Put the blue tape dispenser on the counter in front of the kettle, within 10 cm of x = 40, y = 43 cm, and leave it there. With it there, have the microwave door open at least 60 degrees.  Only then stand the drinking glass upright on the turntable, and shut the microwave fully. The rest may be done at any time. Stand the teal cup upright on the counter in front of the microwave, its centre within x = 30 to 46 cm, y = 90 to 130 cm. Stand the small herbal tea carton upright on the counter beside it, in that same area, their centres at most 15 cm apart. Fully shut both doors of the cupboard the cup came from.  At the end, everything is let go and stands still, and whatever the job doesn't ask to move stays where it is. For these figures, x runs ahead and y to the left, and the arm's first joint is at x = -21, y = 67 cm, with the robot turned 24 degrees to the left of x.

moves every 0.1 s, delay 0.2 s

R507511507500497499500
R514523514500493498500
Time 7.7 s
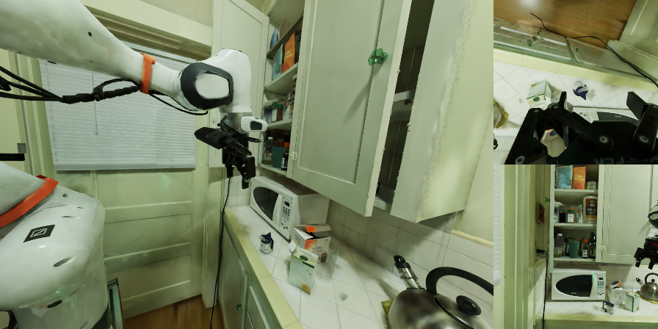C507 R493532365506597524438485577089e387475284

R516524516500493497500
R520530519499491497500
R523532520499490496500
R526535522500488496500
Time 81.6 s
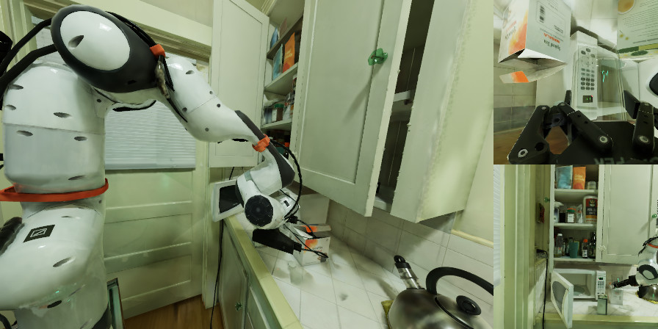C507 R543575401540545580410503544076e436469325

R487483544502498501490
R492484537
R492486540502500502490
R493488543502501502490
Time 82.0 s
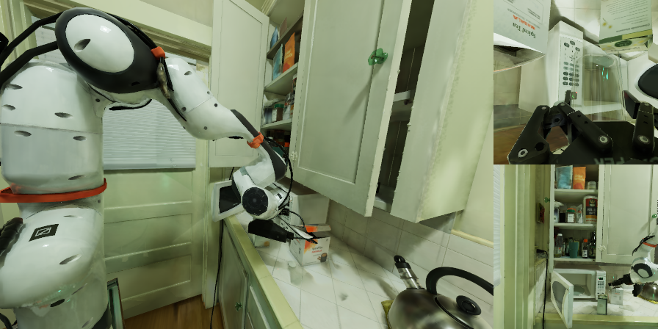C507 R537573410536545582408503538076e434468326

R492490548503501502490
R496493541503501502490
R496496543502501502490
R497499545502501502490
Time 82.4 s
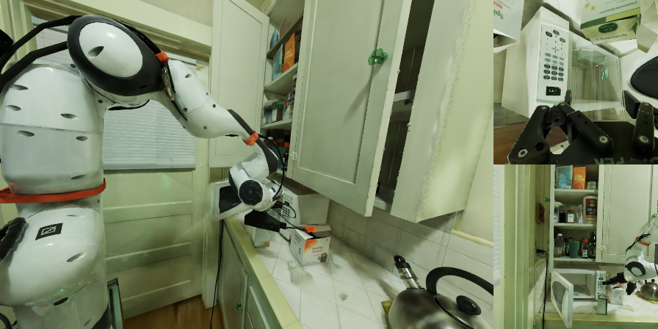C507 R531571422532545583406503535076e433468328

R495499551
R498499544502501501490
R497499546
R497499547502500500490
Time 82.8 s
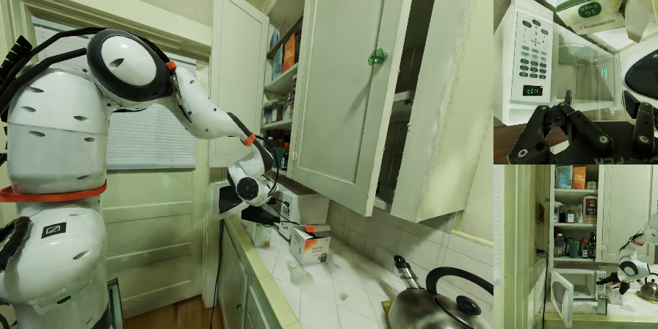C507 R528571431530545584406502533076e433469332

R495499551
R498499543
R497500545501501500490
R496500547501500500490
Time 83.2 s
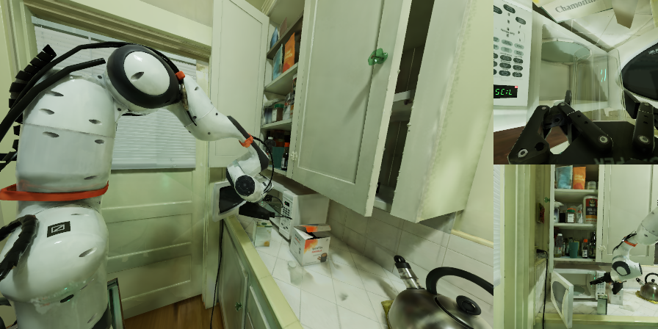C507 R523571443528545585405501530076e435471337

R494499553
R496499545
R495500547501500500490
R494501548
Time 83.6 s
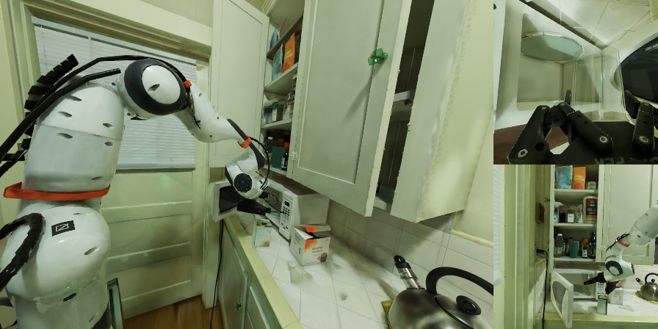C507 R520572454526545586404501528076e436473342

R493500553501500500490
R496500545
R495503547
R495506549502501501490
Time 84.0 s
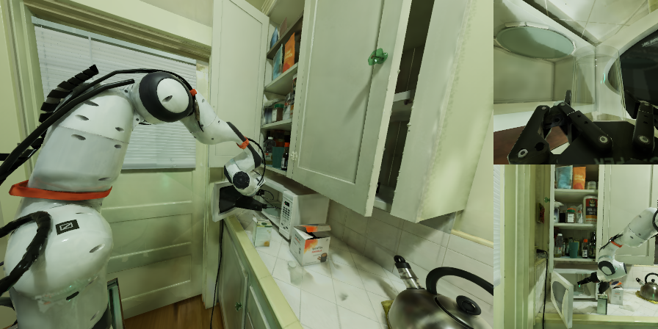C507 R516572465524545586403502525076e437476347

R494507554
R497517554502503501490
R502527552501505500490
R505529544501506500490
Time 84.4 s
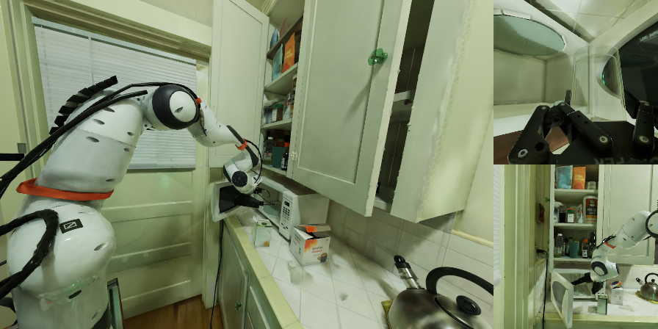C507 R513573474522545587403502524076e438479352

R512535539501508500490
R519538535501509499490
R519531530501509499490e498536539
R529525527500511499490e496538539
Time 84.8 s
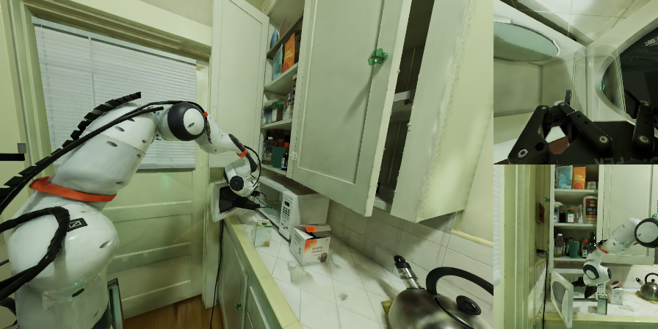C507 R512583485525545586404500528076e441487362

R537519527500513499490
R531509524501510499490
R536504523502511499490
R541502520502513499490e497537529
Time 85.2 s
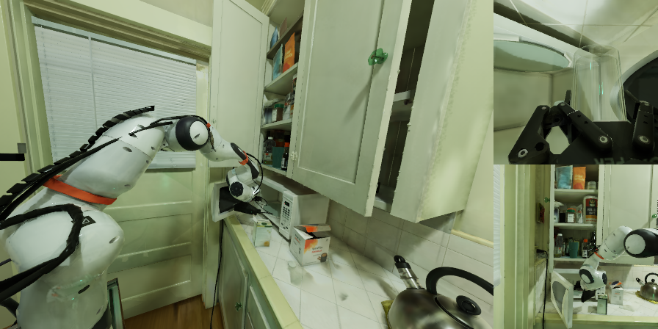C507 R518591489532545583406501535076e441494370

R534500518501511500490e494532525
R535500520501511500490
R536500522501512500490
R528500521502510500490
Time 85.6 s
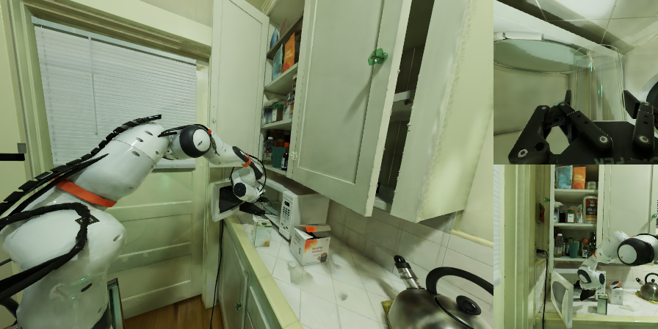C507 R531592490542545579411502546076e443502376

R532500521502511500490
R532501520502511500490
R530500520502510500490e501547522
R528501520503509500490e502549520
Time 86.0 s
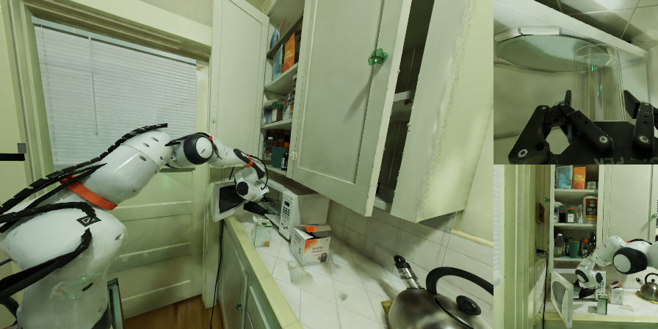C507 R540593492549546574416502554076e444510380

R523503520502507499490
R516504521502506499490
R512503521502504499490
R510501519502503499490
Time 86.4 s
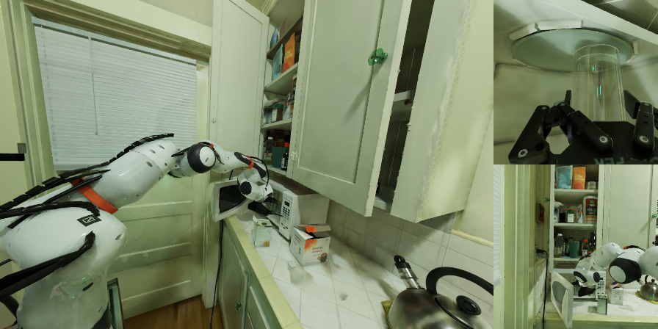C507 R550594492555546570421501561076e446519383

R508502517502502499490
R505503516
R503504516
R502505516
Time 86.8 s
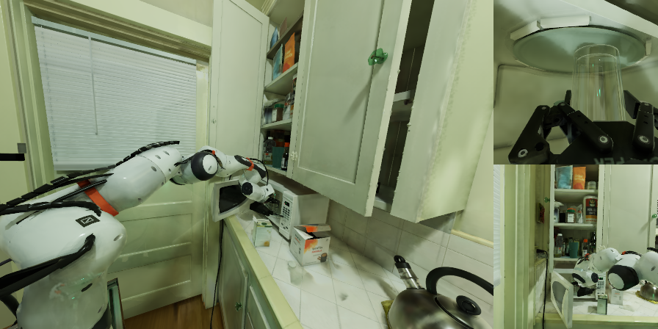C507 R554595494557545568423502563076e448525384

R500504516
R498503515e499522505
R496503513e497519506
R494503513
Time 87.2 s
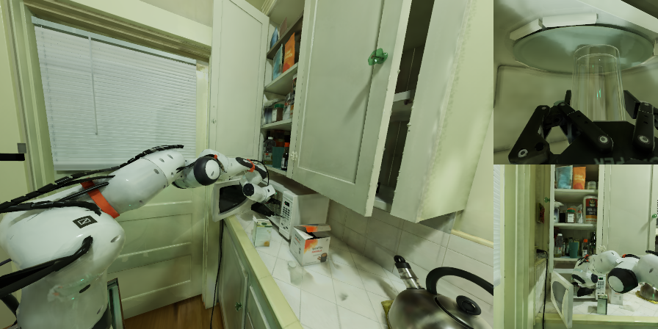C507 R556596495558545568423502564076e450529384

R492503512
R492503512
R492503511
R493503508
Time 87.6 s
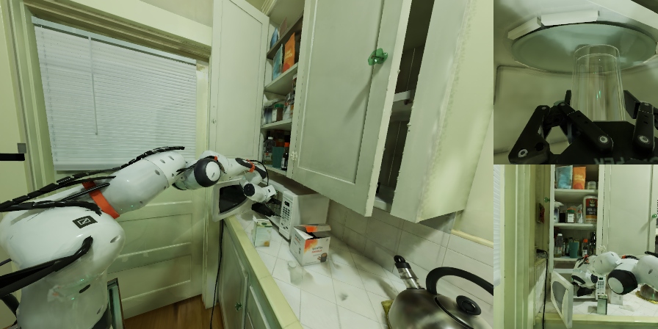C507 R556596495558544569423501564076e450531385

R496503504
R499503500
R501503498
R502503497
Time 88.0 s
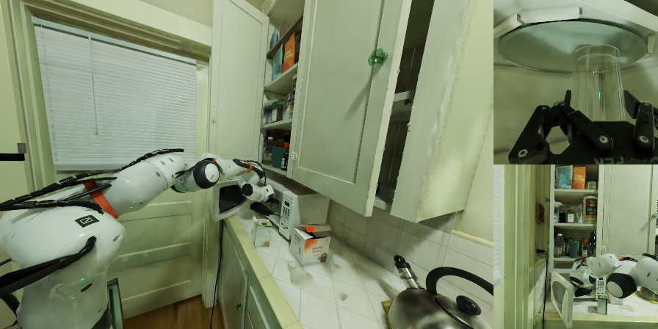C507 R554596498558544569423501564076e449533386

R502503497
R502503497
R502503497
R502503497
R502503497
R501503497
R500502498
R499502499
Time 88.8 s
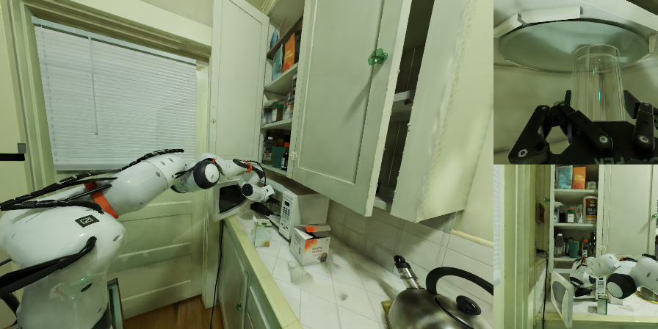C507 R555596498558543569423501564076e449534386

R499502499
R499502499
R499502499499500500514
R499502499499500500513
R499502499499500500513
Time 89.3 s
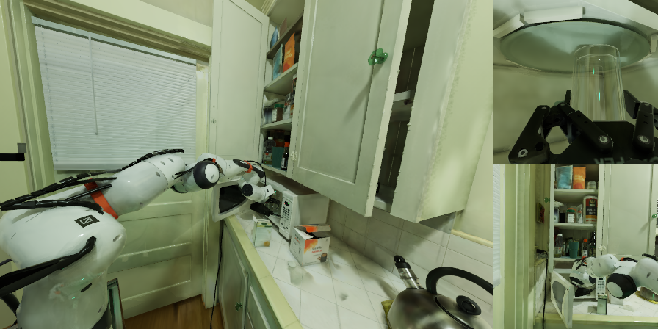C507 R555596498558543569423501564076e449534386

R498501500500500500507
R498495503
R498491504
R498490504
